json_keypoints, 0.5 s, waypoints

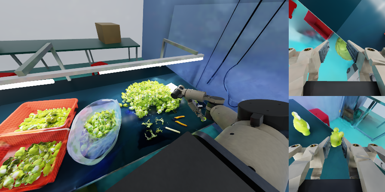R 230 -716 43, -74 -31 -60, -52 83 21, 25. L 364 783 168, 12 23 -96, 53 -84 -14, 42. Base. Head -32 43. Camera 114 -30 678, 61 -42 -67, -53 -85 5
{"right": {"points": [318.8, -679.7, 115.1, 242.0, -735.1, 38.1, 218.8, -697.8, 47.4]}, "left": {"points": [349.2, 755.3, 283.8, 380.2, 757.1, 163.8, 347.3, 809.4, 172.3]}, "base": [0.0, 0.0, 0.000], "head": [-0.550, 0.749]}

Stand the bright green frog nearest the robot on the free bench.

{"right": {"points": [318.5, -680.5, 112.5, 241.0, -733.8, 35.4, 220.6, -701.2, 43.4]}, "left": {"points": [349.0, 755.3, 283.9, 380.1, 756.9, 163.8, 346.9, 809.7, 172.4]}, "base": [0.0, -0.1, 0.001], "head": [-0.548, 0.750]}
